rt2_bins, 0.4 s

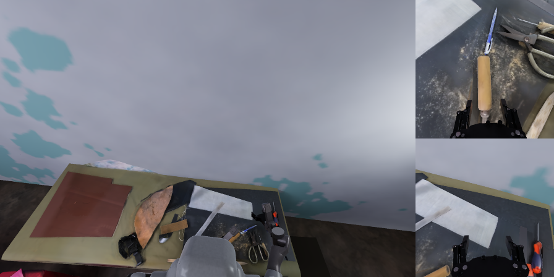R 463 -345 213, 77 21 -61, 25 -97 -1, 70. L 315 -150 56, 35 -42 -84, -77 -64 0, 55. Camera -61 2 1454, 70 1 -71, 3 -100 1

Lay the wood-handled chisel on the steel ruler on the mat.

0 128 128 128 128 128 128 0 136 120 103 128 128 126 57
